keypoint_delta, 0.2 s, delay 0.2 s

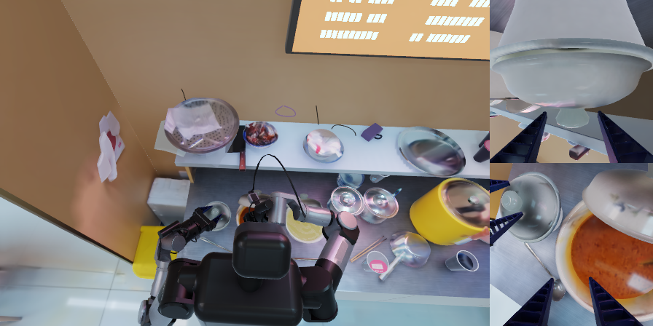R 38 1139 410, -38 90 22, 88 28 38, 44. L -133 1195 476, 58 47 66, -75 0 66, 65. Camera 1336, 1 84 54, 100 -1 0

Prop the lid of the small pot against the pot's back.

R500500500504501502496499499 L501504502532500473470500528
